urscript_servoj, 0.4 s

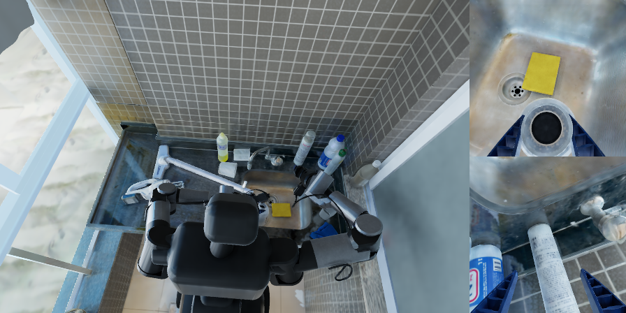R joints -79 -100 87 -116 124 -36 -8, 486 -358 335, 66 1 -75, 26 93 25, 66. L joints -62 27 -74 -104 -140 -44 -114, 317 -170 199, 22 -68 -70, -95 -31 0, 42. Camera -152 -47 1468, 52 3 -86, 8 -100 1
servoj([-1.3765, -1.7510, 1.5101, -2.0330, 2.1691, -0.6308, -0.1354]) # right
rq_move(88) # right
servoj([-1.0821, 0.4726, -1.2847, -1.8223, -2.4408, -0.7722, -1.9831]) # left
rq_move(150) # left

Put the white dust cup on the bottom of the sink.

rq_move(90) # right
servoj([-1.0801, 0.4673, -1.2880, -1.8164, -2.4457, -0.7685, -1.9819]) # left
rq_move(98) # left
